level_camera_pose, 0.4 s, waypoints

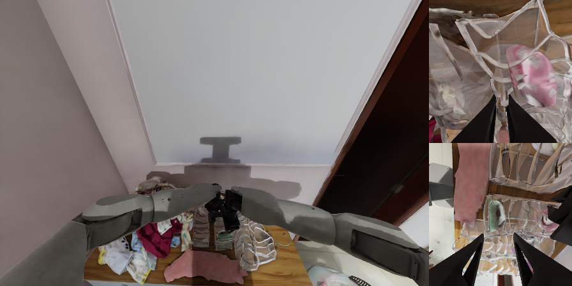R 59 656 356, -9 100 -2, -18 0 98, 55. L -16 730 486, -5 99 14, 99 7 -13, 15. Base. Camera 800, -1 45 89, 100 1 0
R515664339491600498482500598055 L496683371495599514599507487015 B500500500

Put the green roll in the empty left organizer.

R513665340490600501485498599056 L496682371495599515599507487009
